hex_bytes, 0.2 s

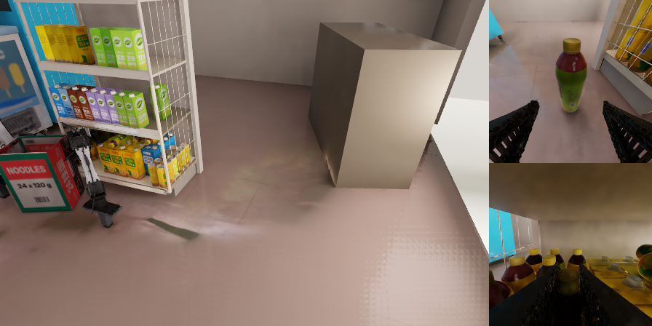R -968 820 1733, 31 -27 91, 95 2 -32, 30. L -1378 1005 1827, 51 38 77, 83 0 -55, 93. Camera 1074, 0 53 85, 100 0 0

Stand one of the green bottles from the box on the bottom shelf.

7F88508EA73B80C7DEBD4800800800800800800000
